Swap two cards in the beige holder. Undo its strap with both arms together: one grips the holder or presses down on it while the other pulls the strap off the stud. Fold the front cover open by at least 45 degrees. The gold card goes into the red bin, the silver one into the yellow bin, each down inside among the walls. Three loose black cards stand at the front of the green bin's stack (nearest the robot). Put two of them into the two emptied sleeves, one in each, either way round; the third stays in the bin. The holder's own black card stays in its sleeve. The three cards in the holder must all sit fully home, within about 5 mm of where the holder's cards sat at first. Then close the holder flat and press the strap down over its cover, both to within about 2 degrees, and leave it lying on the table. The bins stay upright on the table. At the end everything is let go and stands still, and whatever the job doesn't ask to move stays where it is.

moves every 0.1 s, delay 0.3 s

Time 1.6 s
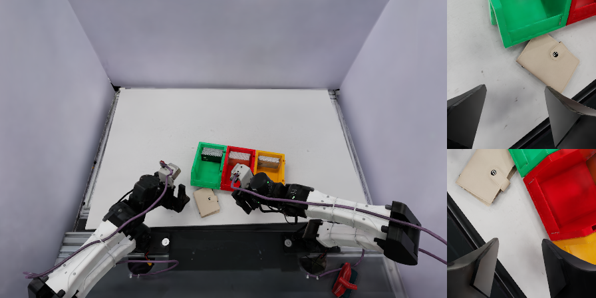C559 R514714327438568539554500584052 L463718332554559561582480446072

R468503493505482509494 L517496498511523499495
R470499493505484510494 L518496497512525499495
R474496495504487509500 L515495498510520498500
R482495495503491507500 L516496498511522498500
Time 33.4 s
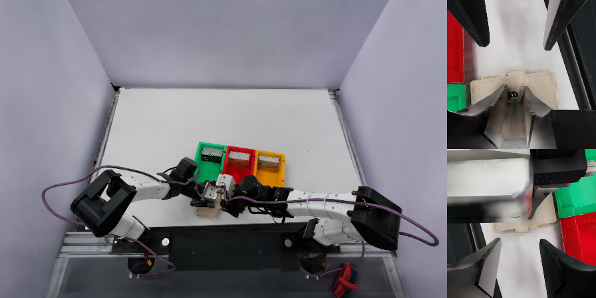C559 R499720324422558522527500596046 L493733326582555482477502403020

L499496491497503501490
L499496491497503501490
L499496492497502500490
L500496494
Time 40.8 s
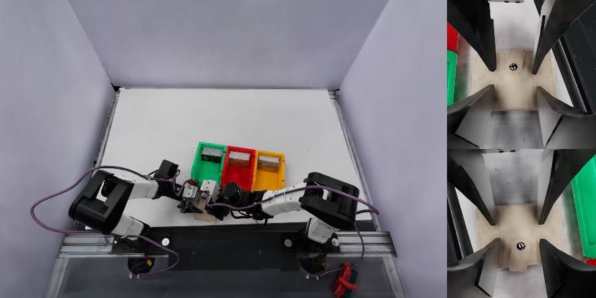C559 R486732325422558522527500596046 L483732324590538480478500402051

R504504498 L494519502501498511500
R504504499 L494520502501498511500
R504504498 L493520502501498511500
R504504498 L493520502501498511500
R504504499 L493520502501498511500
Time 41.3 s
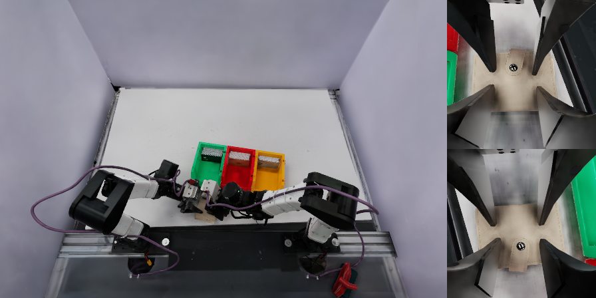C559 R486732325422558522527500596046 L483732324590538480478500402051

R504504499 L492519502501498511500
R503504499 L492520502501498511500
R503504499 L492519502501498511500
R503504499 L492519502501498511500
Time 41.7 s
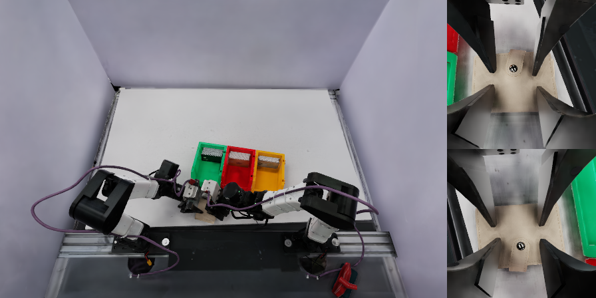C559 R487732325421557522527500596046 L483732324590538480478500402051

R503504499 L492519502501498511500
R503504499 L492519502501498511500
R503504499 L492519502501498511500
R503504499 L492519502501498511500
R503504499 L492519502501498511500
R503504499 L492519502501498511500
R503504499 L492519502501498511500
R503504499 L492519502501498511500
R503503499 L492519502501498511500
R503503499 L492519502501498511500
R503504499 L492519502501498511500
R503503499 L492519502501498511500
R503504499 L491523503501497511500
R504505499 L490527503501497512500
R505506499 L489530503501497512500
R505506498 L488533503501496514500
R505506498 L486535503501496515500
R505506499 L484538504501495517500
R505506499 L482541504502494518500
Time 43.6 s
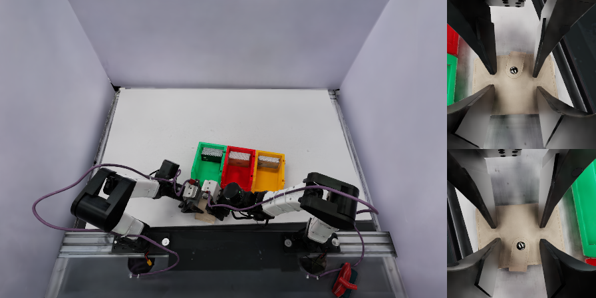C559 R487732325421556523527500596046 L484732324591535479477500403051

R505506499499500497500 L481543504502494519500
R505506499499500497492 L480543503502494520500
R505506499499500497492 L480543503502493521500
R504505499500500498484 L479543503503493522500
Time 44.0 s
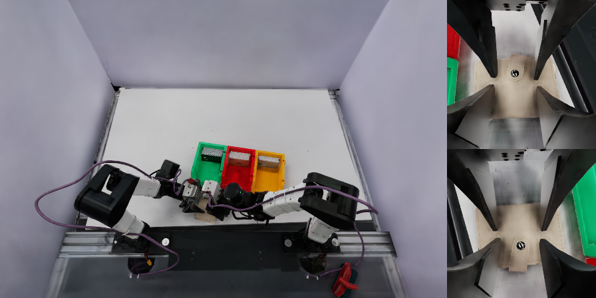C559 R487732325420556523527500596046 L485732324592532478476500403051

R504505499499500498484 L479543503502493523500
R504505499499500498484 L479543503502493523500
R503505499499500498484 L479543503502493523500
R503505499499500497484 L479543503502493523500
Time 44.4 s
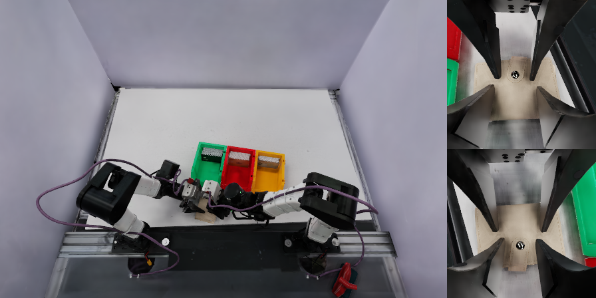C559 R487732325420556523527499596028 L485732325593530477476501403051

R504504499499501497487 L479543503502493523500
R504504500499501497489 L479543503502493523500
R504504500499501497492 L479543503502493523500
R504504500499501497492 L479543503502493523500
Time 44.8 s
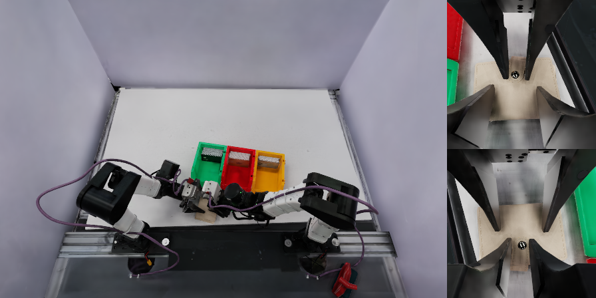C559 R487732324420556522526500597020 L485732325593530477476501403051

R504504500 L479543503502493523500
R504504500 L479543503502493523500
R504504500 L479543503502493523500
R504504500 L479543503502493523500
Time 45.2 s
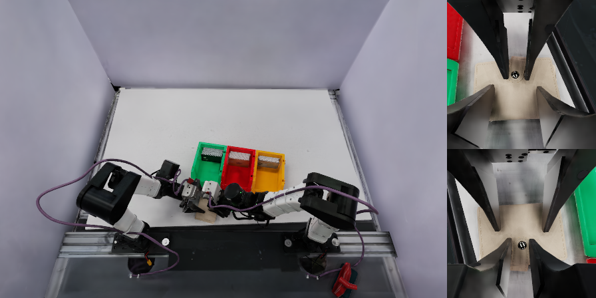C559 R487732324420556522526500597020 L485732325593530477476501403051

R504504500 L479543503502493523500
R504504500 L479543503502493523500
R504504500 L479543503502493523500
R504504500 L479543503502493523500
R504501500500500498490 L479543503502493523500
R505497499500499499490 L479543503502493523500
R506494498 L479543503502493523500
R508491498500497500490 L479543503502493523500
R511487496500496501490 L478543503502493524500
R514483496501495503490 L478543504502492524500
R516482496501494504490 L477543504502492524500
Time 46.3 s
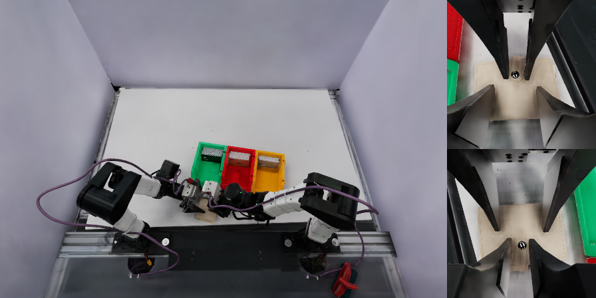C559 R487732324420556522526500597019 L485732325593530477475501403051

R517480497502494505490 L476544504501491525500
R516482497502493506490 L475544503501491525500
R517486496503493506490 L475544503500491525500
R512490497502494505490 L474545502500491525500
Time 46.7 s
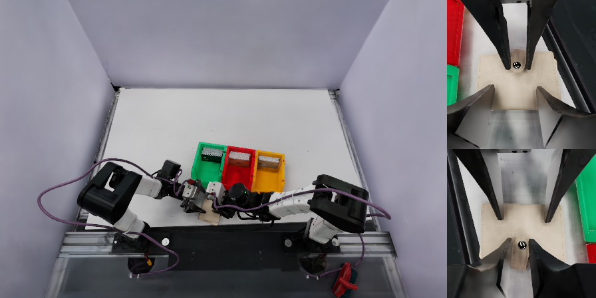C559 R491731323420557519524501597019 L486732324593529476474503404051

R511494497502495504490 L475544501499491525500
R508495498502495504490 L475543500498491524500
R502488500504494508490 L480533499498494519500
R499487501504495508490 L482528500499495517500
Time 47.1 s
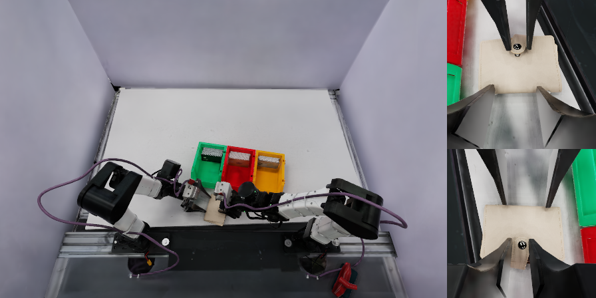C559 R499731321420557516520502598019 L485735326591535480477504403051

R498489501504496508490 L482528499499495517500
R498491501504496507490 L482528500499495517500
R499493501504496507490 L482528500499495517500
R501496501503496507490 L482528500499495517500
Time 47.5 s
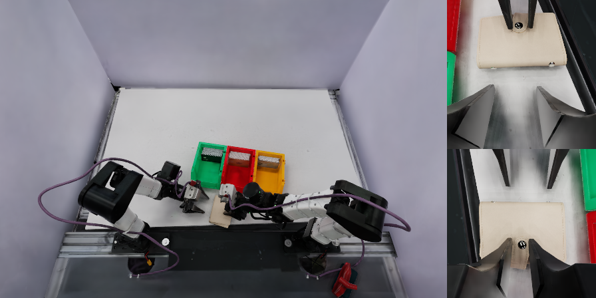C559 R501731320418556513518502598019 L485736325591536480477503403051

R500496501503496506490 L482528499499495517500
R499496502503497504490 L482529499499495517500
R498495502503498503490 L482528500499495517500
R499497502503498502490 L482528500499495517500
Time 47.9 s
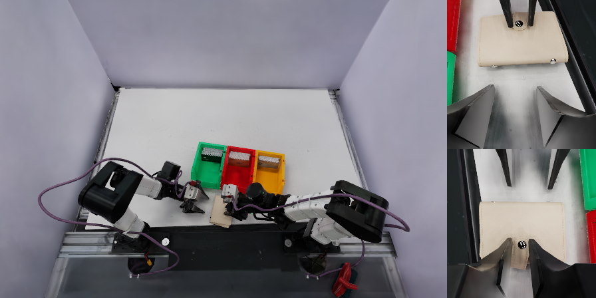C559 R502731320415551512516502599019 L485736325591536480477503403051

R499497502503498502490 L482528500499495517500
R498497502503498502490 L482528500499495517500
R498497502502498502490 L482528500499495517500
R498497502 L482528500499495517500
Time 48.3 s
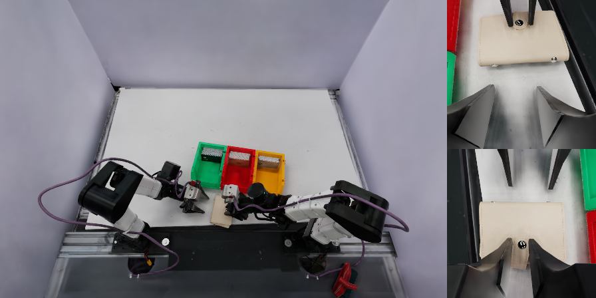C559 R502731320415551512515502599019 L485736325591536480477503403051

R498497502 L482528500499495517500
R498497502 L482528499499495517500
R498497502 L482528500499495517500
R498497502 L486524501500496514500
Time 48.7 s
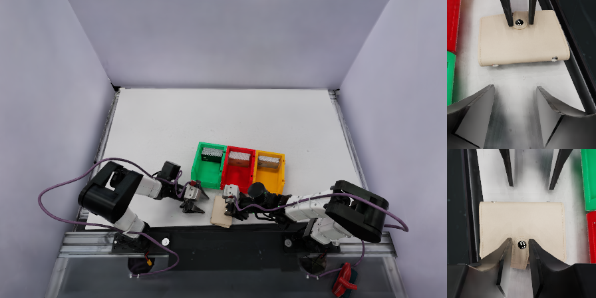C559 R502731320414551511514502599019 L485736325591536480477503403051

R498497502 L490520503501498511500
R498497502 L491513503501498511500
R498497502 L492505503501498511500
R498495503501504497490 L491498503500497510507
R497493504501507494490 L490491504499496508507
R496490504500511490490 L490485505498496504517
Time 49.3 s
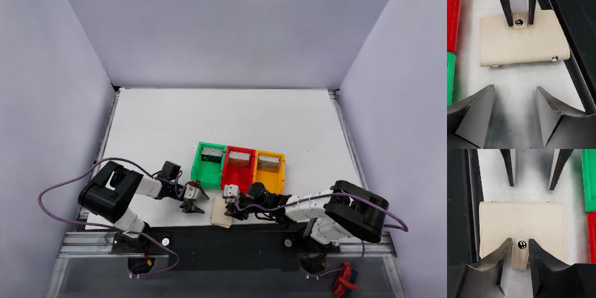C559 R502731320414550511513502599019 L484736325591536479477503403051

R496488506499515487490 L492480508498496499512
R490487508499513491490 L494483510499497498508
R483486509500510496490 L498487508
R474485511500507502490 L502489505
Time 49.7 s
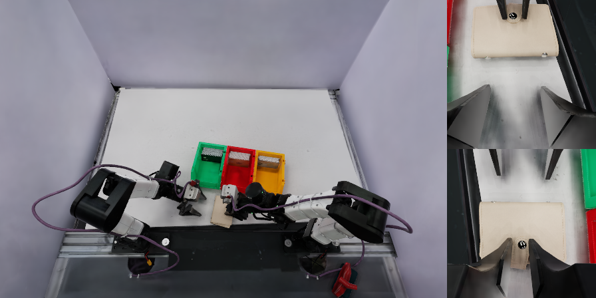C559 R502732320420558515518500598019 L481734324589542481480498402069

R467484512501506504490 L504489506502501497500
R470483510502505506490 L504489508503501497500
R471484508502504506490 L505488508503501496500
R473484507501503507490 L504489508503501497500
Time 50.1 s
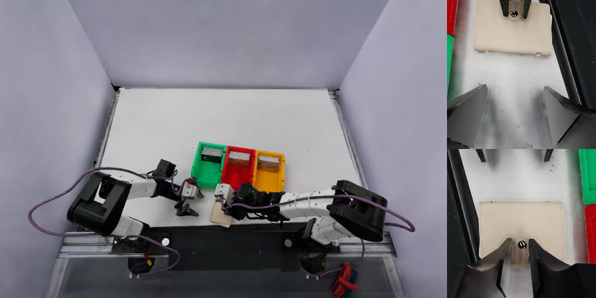C559 R500732322427565518524499597019 L479734324589543482482495402070

R470484507501503507490 L503492505502500497500
R500500500500500500490 L500500500500500500500
R500500500 L500500500500500500500
R504500499
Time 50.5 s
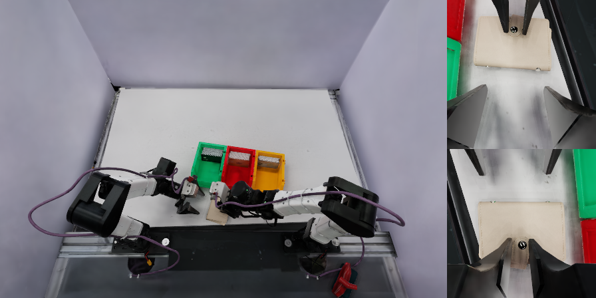C559 R498733323427566519525499597019 L480731326590541482481498402070

R503500497
R503500498
R503495498500501501490 L501497500500500499500
R503491498500501503490 L501493500500500497500
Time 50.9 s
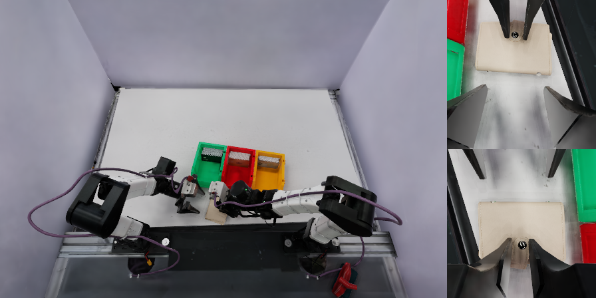C559 R497732324427565520525498597019 L480731326590540482481498402070

R503486498500502505490 L502489499499501495500
R501482499500502506490 L503487499499501494500
R493480501500502507490 L503486499499501494500
R484478503501503507490 L503486498499501494500
R475479505501503508490 L502489499499501495500
R470478506501502508490 L502494500499501497500
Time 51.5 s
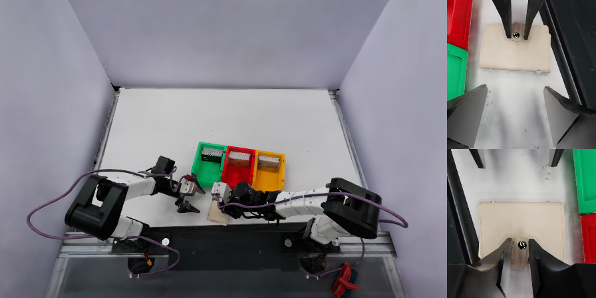C559 R500732323427565520525498597019 L481727326591536481480499402070

R470478507501502508490 L501498499
R469479506501502508490
R471480505501502508490
R470481504501502509490
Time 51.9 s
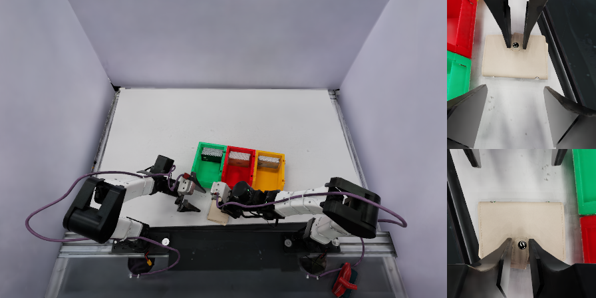C559 R498733323427566520525498597019 L482725326593532481480500402070

R473483503501502509490
R500500500500500500490 L500500500
R500500500
R502499501
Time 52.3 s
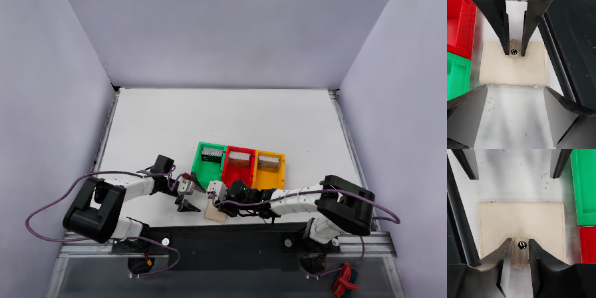C559 R496733324427566520525498597019 L482724326593532480479500402070

hold
hold
R501497499
R501495499
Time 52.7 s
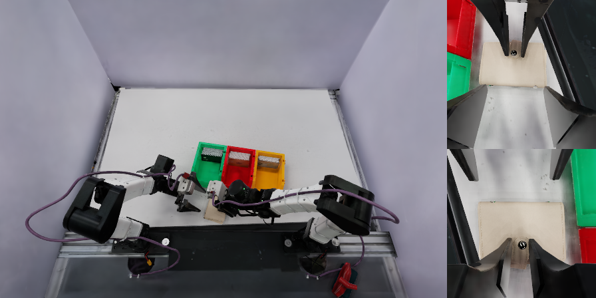C559 R496733324427566520525498597019 L482724326593532480479499402070

R501493499
R501490499
R501488499
R500485500
R498484500
R496482501
R494482502
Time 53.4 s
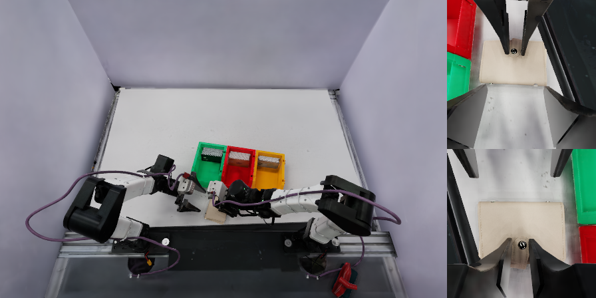C559 R497733324428567519524498597019 L482724326593532480479499402070

R493482502501501503490
R492482503501501504490
R492482503501501504490
R491482502501501505490
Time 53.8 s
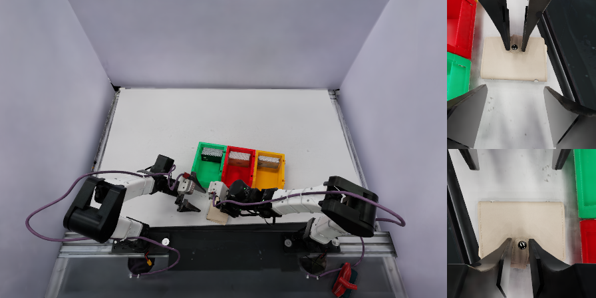C559 R498732323430569519524498597019 L482724326593532480479499402070

R491482503501501505490
R490483503501501505490
R489483504501501506490
R487484504502501506490
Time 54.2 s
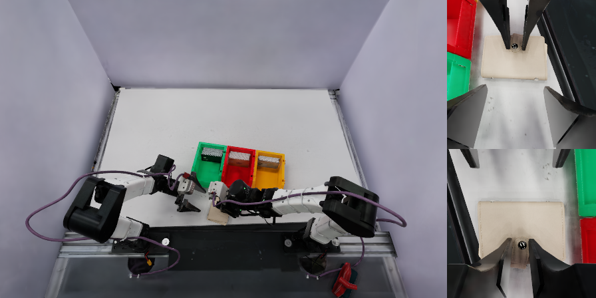C559 R499732323431570518524498597019 L482724326593532480479499402070

R487485504502501507490
R488487504502501506490
R491490505501501505490
R493493504501501504490
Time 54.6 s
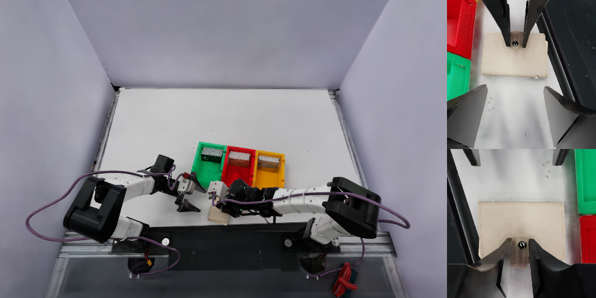C559 R499731323431570518524498597019 L482724326593532480479499402070

R494494503501500504490
R496496501
R498498500
hold
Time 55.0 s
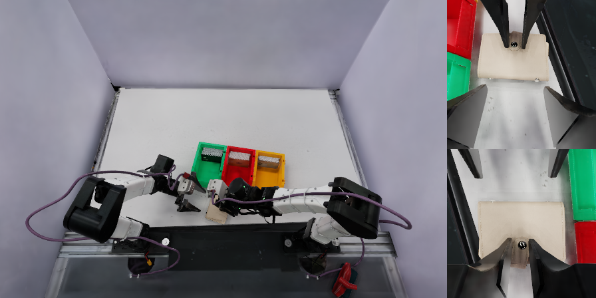C559 R497729324429567519525499597019 L482724326593532480479499402070

hold
R502502499
R502502499
R502502499
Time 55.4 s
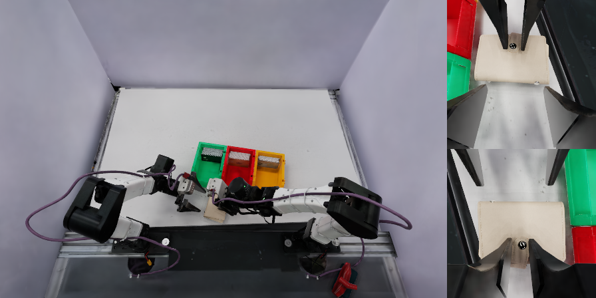C559 R496728324427566520525498597019 L482724326593532480479499402070

R502503499
R502503499
R502503499
R502503499
R502503499
R502502499
R500500500501501504490
R499497500501502509490
R496496500502502510490
R490493502502502510490
R484491503501502508490
R484494504501501506490
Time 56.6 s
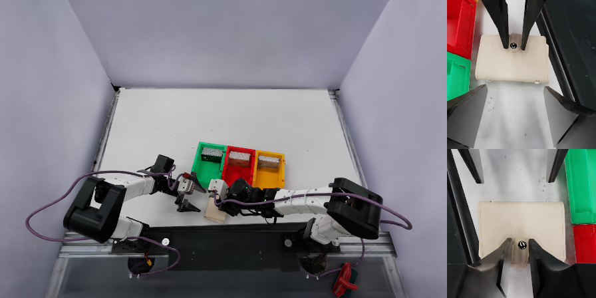C559 R497729324425563521525498597019 L482724326593532480479499402070

R486499503
R485502502
R484502501
R481500502
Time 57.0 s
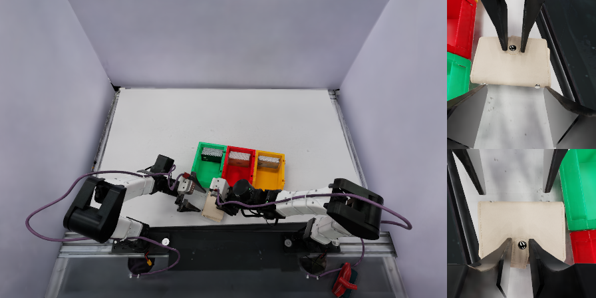C559 R494727325421558522527499596019 L482724326593532480479499402070

R483501501
R486503501
R489505501
R490506501
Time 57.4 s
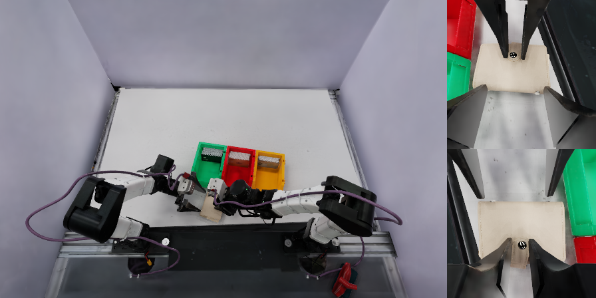C559 R492729325422558522526500596019 L482724326593532480479499402070

R492506500
R493507499
R495507499
R496509498
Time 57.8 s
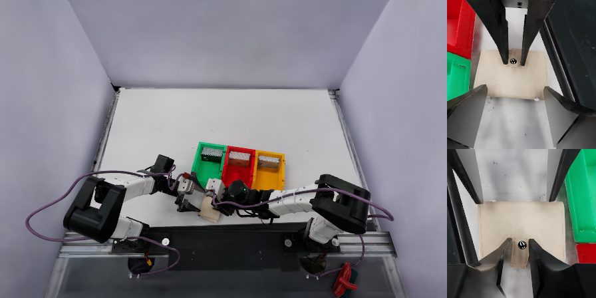C559 R490730325421557522526500596019 L482724326593532480479499402070

R498511498
R499512497
R500511497
R500510497
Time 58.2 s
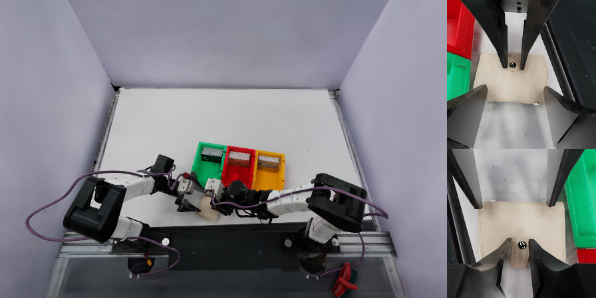C559 R489730326420556522526499596019 L482724326593532480479499402070

R500508497
R500508497
R500508497
R501508497
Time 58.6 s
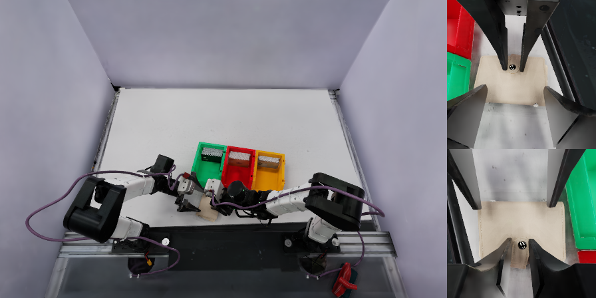C559 R489731326420555522526499596019 L482724326593532480479499402070

R502507497
R503507497499500497490
R503507497499500497490
R503507497498500497490
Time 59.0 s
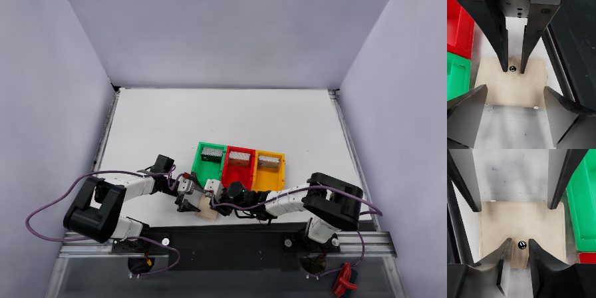C559 R488731326420555523527499596019 L482724326593532480479499402070

R504504497499500497490
R504501497499500497490
R504500497499498497490
R503498497499496497490
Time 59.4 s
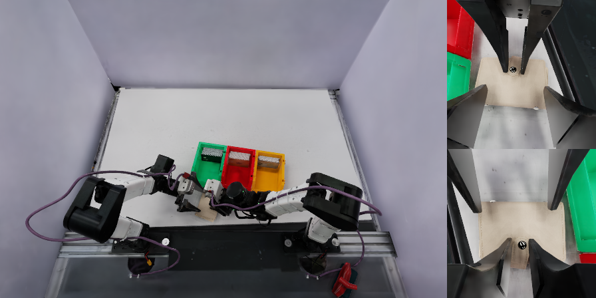C559 R488731326420555524527499596019 L482724326593532480479499402070

R503499496499492497490 L503503499501500499500
R504499496499489497490 L505506499
R504501496499490497490 L508510498500499498500
R503503495498491497490 L508514494
R503505497499494497490 L508515493498499498500
R503507498499495497490 L509512496
R503507498499496497490 L507511498
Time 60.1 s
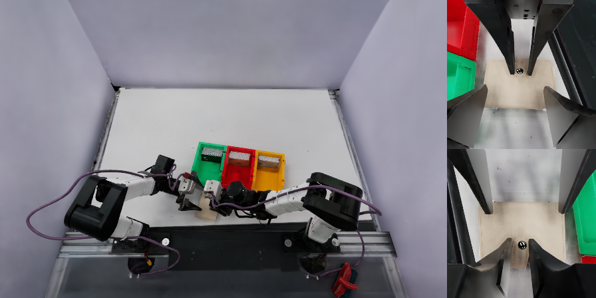C559 R488731325419555520523499597019 L483726327593531481480501402070

R504507498499496497490 L506510498500499498500
R504507499498496497490 L504510499
R504507499498497497490 L502511498
R504507499498497497490 L501511497501500501500
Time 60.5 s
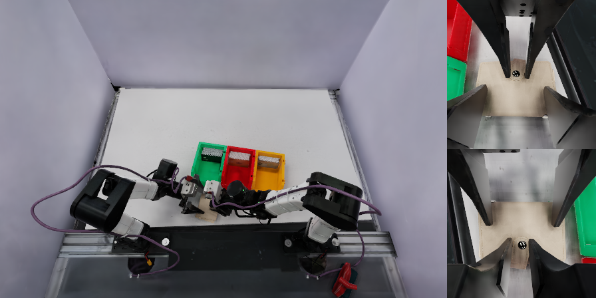C559 R488731325418555518521499598019 L485729326594529481480500402070

R504506498499497497490 L499512495
R505506499499497497490 L497515494500500503500
R505506498499497496490 L495518495500499505500
R505506498499498496490 L494520495501499506500
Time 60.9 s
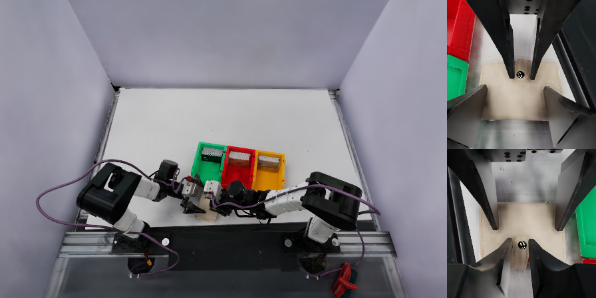C559 R488731325418554518520499598019 L486731327594527482481501402070

R505506499499498496490 L492523495501499507500
R505506499499499497490 L491527496501498509500
R505506499499499497490 L489529496500497511500
R504505499499499497490 L489531497500496513500
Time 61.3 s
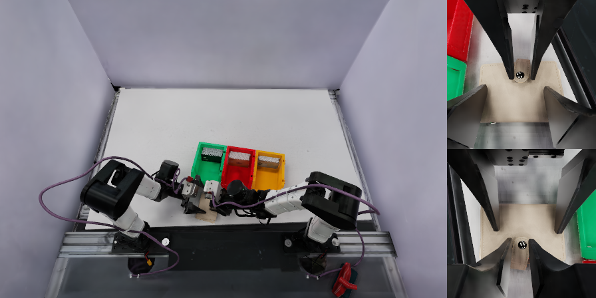C559 R488732325418555516519499598019 L487732326595525480479502402070

R504505499499499497490 L487534498500495514500
R504505499499500497490 L486537498500495516500
R504505499 L485539499500494517500
R504505499 L485539499500493518500
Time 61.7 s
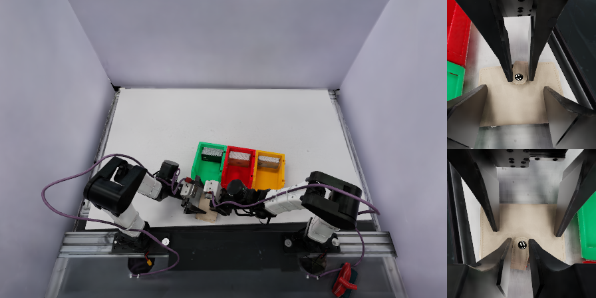C559 R488732325418555516518499598019 L487732326595522477476503403069

R504505499 L485539499500492519500
R504505499 L485540499500492520500
R504504499 L485540499500492520500
R503503499 L485540499500492520500
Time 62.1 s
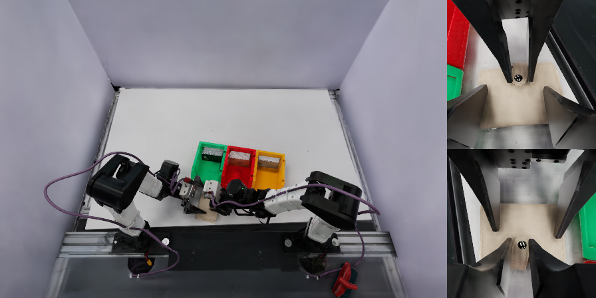C559 R488732325418555515518499598019 L487732326595519475474504404069

R503503499 L485540499500492520500
R503503499 L485540499500492520500
R503503499 L485540499500492521500
R503503499 L485540499500492521500
R503503499 L485540500500491521500
R502502499500500500490 L484540500500491521500
R501500500 L484540499500491521500
R500498500500500502490 L485540499500491521500
R500497500 L485540499500491521500
R499496500501500504490 L485540499500491521500
R499495500501500504490 L484540499500491521500
R499494500501500505490 L484540499500491521500
R498492500501500505490 L485540499500491521500
R497491500501500506490 L485540500500491521500
R496490500501500506490 L484540500500491521500
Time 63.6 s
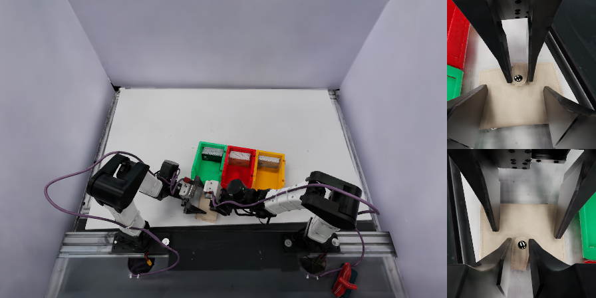C559 R488732325418555515518499598019 L487732326595518475474505404069

R496490500501500506490 L484540499500491521500
R496490500501500506490 L485540499500491521500
R496490500501500506490 L485540499500491521500
R496490500501500505490 L484540499500491521500
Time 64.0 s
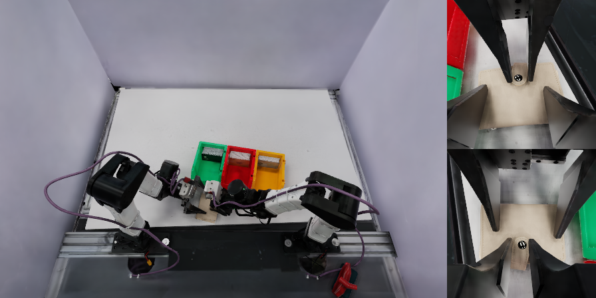C559 R488731325417554515518499598019 L487732326595518475474505404069

R496490500500500505490 L484540499500491521500
R496490500500500505490 L484540499500491521500
R496490500500500505490 L485540500500491521500
R496491500500500505490 L485540499500491521500
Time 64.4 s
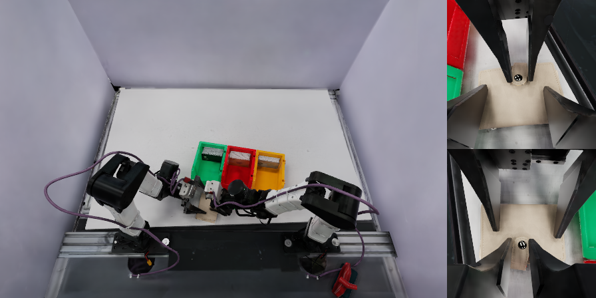C559 R488731325417553515518499598019 L487732326595518475474505404069

R496491500500500504490 L484540499500491521500
R496491500500500504490 L484540499500491521500
R496491500500500504490 L485540500500491521500
R496491500500500504490 L485540499500491521500
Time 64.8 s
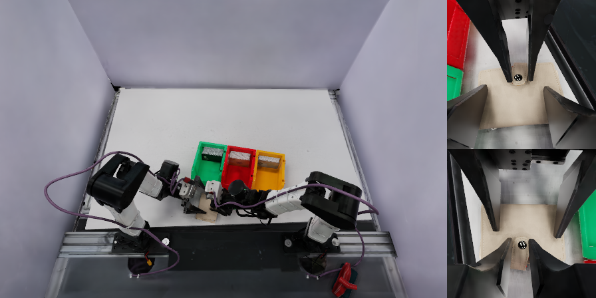C559 R488731325416553516518499598019 L487732326595518475474505404069

R496489500500500505490 L484540499500491521500
R495488501500500505490 L484540500500491521500
R494486501501500506490 L484540500500491521500
R494485501501500506490 L484540499500491521500
